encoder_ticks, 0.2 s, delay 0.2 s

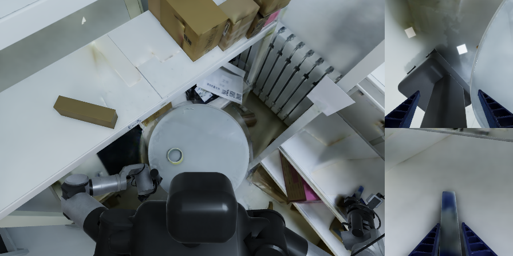R joints 44 -68 -5 -72 -32 -9 -31, 134 -756 238, 62 -49 -62, -62 -78 0, 32. L joints -37 56 -77 -111 45 66 -33, 178 213 89, -6 5 -100, 76 -64 -8, 84. Camera 48 -12 1430, 34 1 -94, 0 -100 -1
2545,1279,1990,1224,1679,1944,1692,32,1626,2686,1166,790,2563,2800,1677,84

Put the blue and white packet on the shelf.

2545,1281,1988,1222,1679,1947,1692,0,1626,2686,1166,790,2563,2800,1677,85
